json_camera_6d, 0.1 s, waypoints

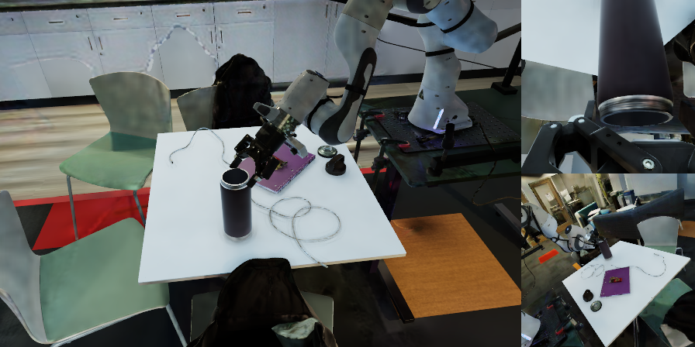R -57 11 1055, -60 78 14, 53 53 -67, 88. Camera 860, 0 -79 -61
{"arm": {"position": [-0.057, 0.011, 1.055], "rotation": [0.598, 0.329, 0.731, 0.527, 0.526, -0.668], "gripper": 0.088}}

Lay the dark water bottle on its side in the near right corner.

{"arm": {"position": [-0.075, 0.032, 1.056], "rotation": [0.600, 0.326, 0.731, 0.529, 0.523, -0.668], "gripper": 0.087}}
